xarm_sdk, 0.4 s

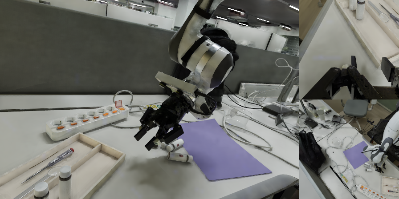R 420 110 88, -17 76 -63, 98 20 -3, 47. Camera 75 327 366, 80 -49 -36, -45 -87 18
arm.set_servo_cartesian([420.0, 109.9, 87.7, -176.9, -51.0, 99.0])
arm.set_gripper_position(454)

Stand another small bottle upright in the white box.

arm.set_servo_cartesian([395.5, -31.1, 92.6, -178.7, -45.6, 66.1])
arm.set_gripper_position(448)
